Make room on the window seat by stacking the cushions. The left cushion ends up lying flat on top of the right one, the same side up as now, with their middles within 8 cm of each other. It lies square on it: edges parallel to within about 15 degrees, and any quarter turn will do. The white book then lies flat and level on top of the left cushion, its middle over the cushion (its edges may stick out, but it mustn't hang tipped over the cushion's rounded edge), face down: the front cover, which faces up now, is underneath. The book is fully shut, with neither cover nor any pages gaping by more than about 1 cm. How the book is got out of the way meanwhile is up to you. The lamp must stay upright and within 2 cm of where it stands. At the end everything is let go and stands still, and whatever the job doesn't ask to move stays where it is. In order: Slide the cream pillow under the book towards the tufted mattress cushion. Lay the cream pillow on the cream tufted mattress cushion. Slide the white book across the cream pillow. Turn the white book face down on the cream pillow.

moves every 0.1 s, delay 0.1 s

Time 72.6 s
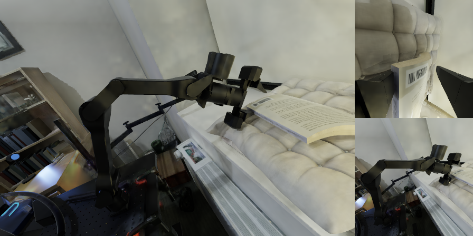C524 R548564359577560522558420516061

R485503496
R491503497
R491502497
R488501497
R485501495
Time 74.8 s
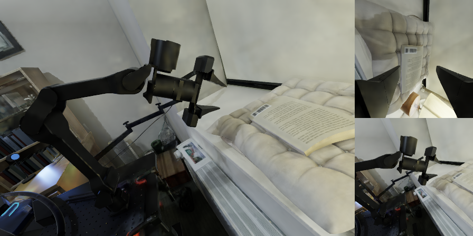C524 R519544350578559521557419515061

hold
hold
hold
hold
hold
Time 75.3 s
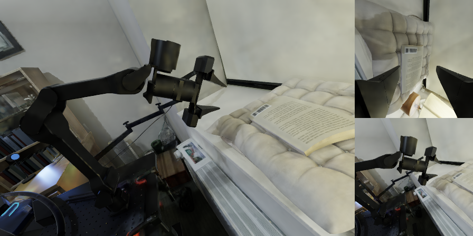C524 R519544350578559521557419515061

hold
hold
hold
hold
hold
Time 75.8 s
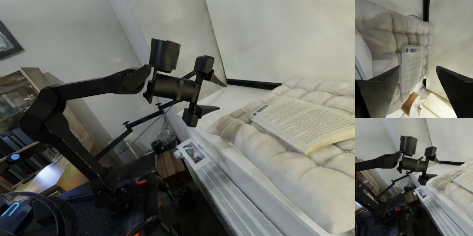C524 R519544350578559521557419515061

done
